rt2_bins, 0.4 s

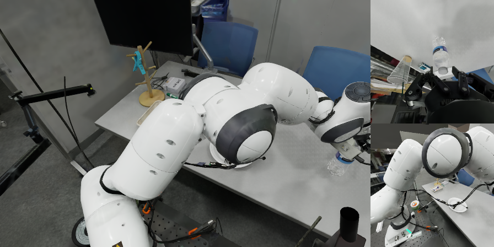R 663 -507 191, 39 -29 -87, 61 79 1, 64. Camera -69 -267 866, 58 40 -71, 50 -86 -8

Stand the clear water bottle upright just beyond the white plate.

0 128 128 128 128 128 128 69
